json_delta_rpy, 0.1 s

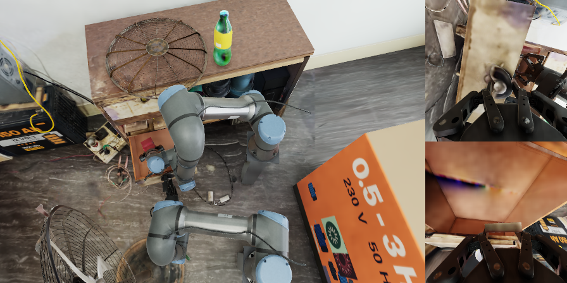R 615 -273 179, 36 -51 -78, 82 58 0, 65. L 499 -126 131, 34 -93 -11, 29 0 96, 52. Camera 213 202 1499, 3 -39 -92, -100 -9 0

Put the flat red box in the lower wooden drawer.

{"right": {"position": {"x": 4.7, "y": -10.4, "z": -14.9}, "rotation": {"roll": 0.4, "pitch": 0.2, "yaw": 0.0}, "grip": 0.27}, "left": {"grip": 0.41}}
